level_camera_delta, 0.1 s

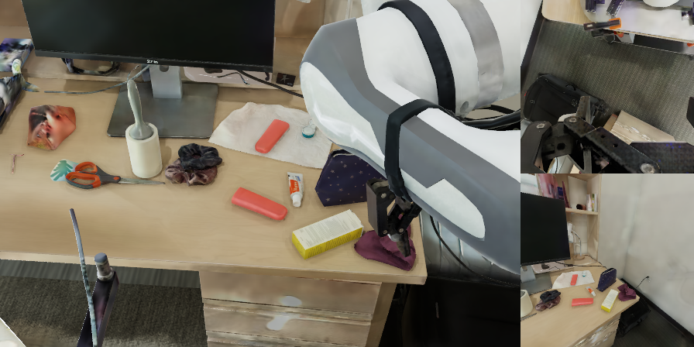R 207 535 429, 26 95 -18, -93 20 -31, 88. Camera 936, 0 71 70, 100 0 0

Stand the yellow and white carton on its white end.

R491504519503501502500
